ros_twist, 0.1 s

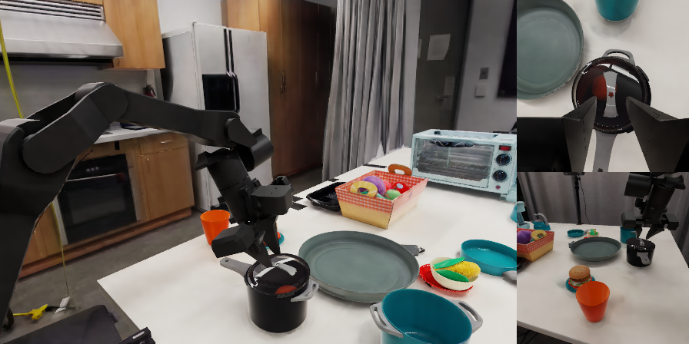R 435 41 118, 26 -33 -91, -89 -45 -8, 35. Camera 128 -326 403, 59 76 -27, 78 -63 -4

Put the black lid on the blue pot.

twist: {linear: {x: 0.008, y: -0.007, z: -0.021}, angular: {x: 0.00, y: 0.00, z: 0.00}}
gripper: {position: 0.031}
